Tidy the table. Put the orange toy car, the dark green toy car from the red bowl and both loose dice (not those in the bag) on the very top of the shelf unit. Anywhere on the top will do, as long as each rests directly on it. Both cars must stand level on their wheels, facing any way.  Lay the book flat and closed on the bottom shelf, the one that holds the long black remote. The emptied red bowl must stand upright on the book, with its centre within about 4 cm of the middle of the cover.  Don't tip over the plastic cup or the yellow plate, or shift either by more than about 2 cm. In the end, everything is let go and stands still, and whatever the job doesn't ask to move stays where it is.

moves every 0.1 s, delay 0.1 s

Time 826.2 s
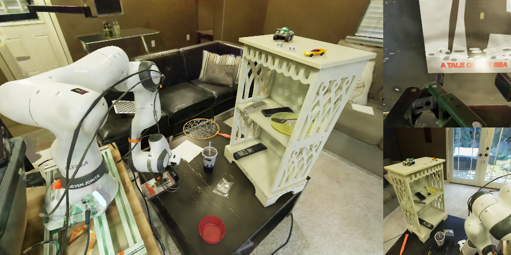C536 R471725433517598511446500584066e443564423

R502502500
R501502501
R501502502
R501501502
R501501502
R500501502
R500501502
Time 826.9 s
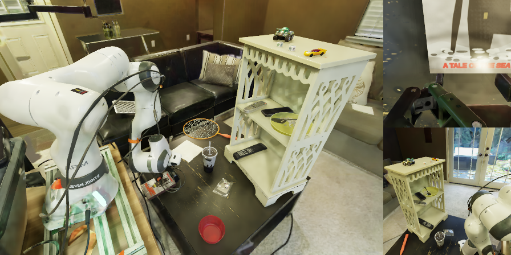C536 R471725432517598511446500584066e443564423

hold
hold
hold
hold
R506487504500499500520
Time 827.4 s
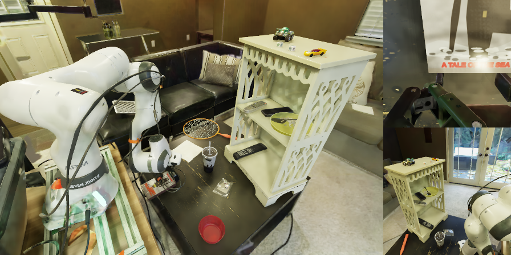C536 R471726433517598511446500584066e443564423

R511474507500499500520
R511461506497508501516
R508450502493517502506
R499448493489527503500
R489449487487534504500
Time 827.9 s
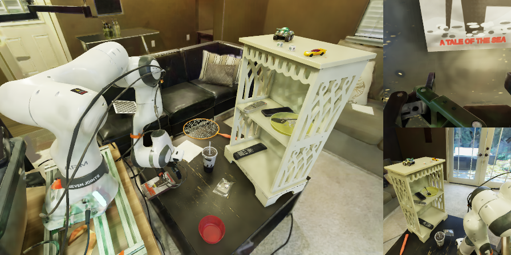C536 R476719436519598509454501589085e444558423

R478456480486536506500
R471463475486537507500
R470471472486538508500
R472477471487538508500
R474481472488538509500
